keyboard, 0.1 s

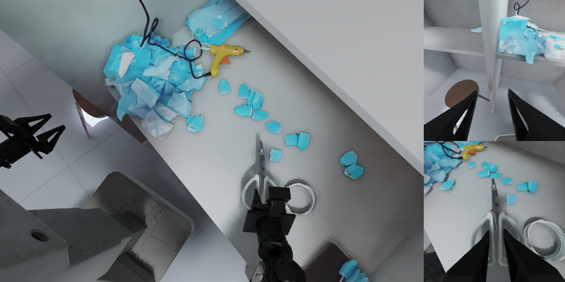R 125 589 16, 2 67 74, 100 5 -7, 26. L -457 632 218, 58 33 75, 79 0 -61, 58. Base. Camera 651, 0 97 25, 100 0 0

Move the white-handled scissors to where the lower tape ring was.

R> a2 f1 s4 e1 x14 B 0 0 -0.1
